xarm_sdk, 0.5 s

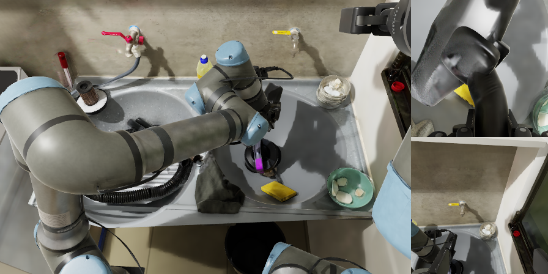R 260 -229 729, 80 -18 -57, -14 -98 11, 87. L 489 -133 176, -2 -39 -92, -9 -92 39, 34. Camera -109 -12 996, 55 7 -83, 6 -100 -5
right.set_servo_cartesian([260.0, -229.0, 728.6, 168.7, -54.4, 1.0])
right.set_gripper_position(847)
left.set_servo_cartesian([488.7, -133.2, 175.5, 156.8, -1.0, -5.1])
left.set_gripper_position(331)

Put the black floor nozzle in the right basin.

left.set_servo_cartesian([529.2, -288.0, 37.1, 158.1, 18.4, 15.4])
left.set_gripper_position(2)
